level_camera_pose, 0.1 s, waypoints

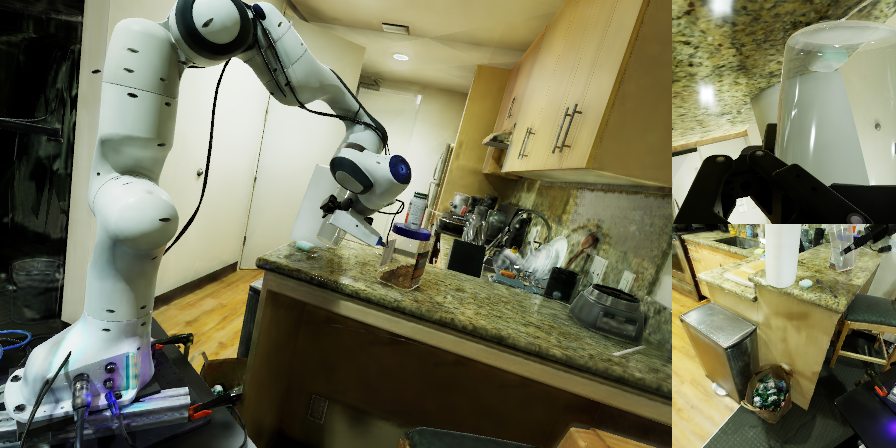R 46 206 1056, -30 57 77, -94 -34 -11, 85. Camera 341, 4 19 98, 98 -22 0
R512552514470557577406466489085

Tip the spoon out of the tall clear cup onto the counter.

R520556518485550585402479495044
